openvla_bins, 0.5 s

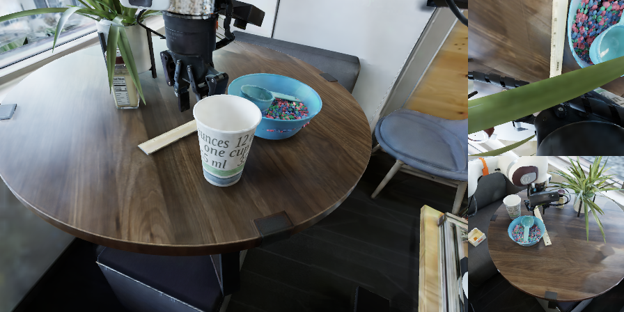R -73 -81 471, -7 74 66, 73 49 -48, 52. Camera 294, 9 -74 -67

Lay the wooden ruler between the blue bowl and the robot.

127 135 134 128 128 128 139
